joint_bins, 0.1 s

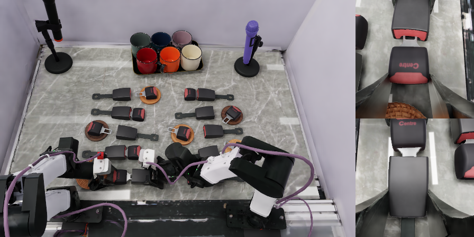R joints 62 102 32 38 -25 -14, 126 72 29, -1 88 -48, 100 1 0, 49. L joints 5 67 13 -38 64 91, 121 183 28, 8 -90 -44, -100 -9 0, 50. Camera -165 12 963, 49 -4 -87, 2 -100 6

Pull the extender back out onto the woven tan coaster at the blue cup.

125 122 131 116 122 128 13 125 124 133 120 128 123 22
